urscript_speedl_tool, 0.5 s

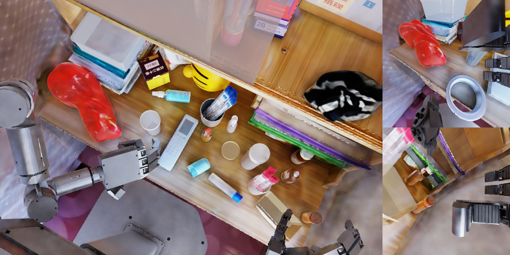R 314 879 -31, 42 38 82, -90 30 32, 124, tips -60 -28 152, -103 -170 146, -79 -190 142, -6 -90 64. L -202 1021 172, -38 86 34, 75 8 65, 121, tips -61 51 146, -91 186 128, -70 212 122, -11 105 33. Camera 1093, 0 97 26, 100 0 0

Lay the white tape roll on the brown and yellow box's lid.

speedl(in_tool([0.000, 0.000, 0.000, 0.00, 0.00, 0.00]), a=5) # right
rq_move(0) # right
set_thumb([0.000, 0.000, 0.000]) # right
set_index([0.000, 0.000, 0.000]) # right
set_middle([0.000, 0.000, 0.000]) # right
set_ring([0.000, 0.000, 0.000]) # right
speedl(in_tool([-0.028, 0.001, 0.014, -0.01, -0.21, -0.25]), a=5) # left
rq_move(15) # left
set_thumb([0.000, 0.000, 0.000]) # left
set_index([0.000, 0.000, 0.000]) # left
set_middle([0.000, 0.000, 0.000]) # left
set_ring([0.000, 0.000, 0.000]) # left
